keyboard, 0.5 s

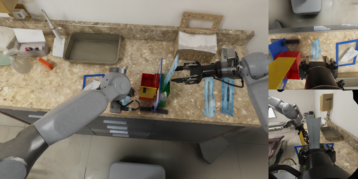R 160 605 358, -89 44 12, 13 0 99, 46. L -47 755 341, 4 94 33, -99 0 12, 58. Camera 821, 0 90 43, 100 0 0

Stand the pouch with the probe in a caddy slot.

R> f12 x46
